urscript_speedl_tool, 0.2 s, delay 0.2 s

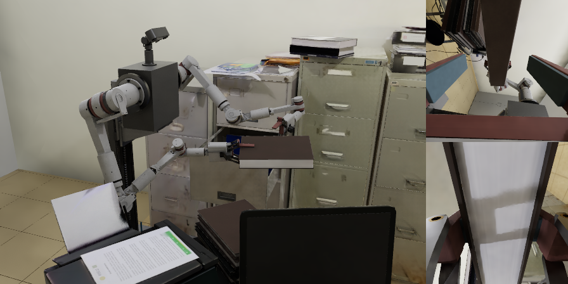R 170 629 1602, 99 -6 -10, 7 99 12, 46. L 283 607 1731, -55 14 -82, -7 -99 -12, 78. Camera 1007, 0 34 94, 100 0 0

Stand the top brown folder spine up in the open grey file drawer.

speedl(in_tool([0.000, 0.000, 0.000, 0.00, 0.00, 0.00]), a=5) # right
rq_move(255) # right
speedl(in_tool([0.132, 0.013, 0.206, -0.01, -0.02, 0.02]), a=5) # left
rq_move(0) # left
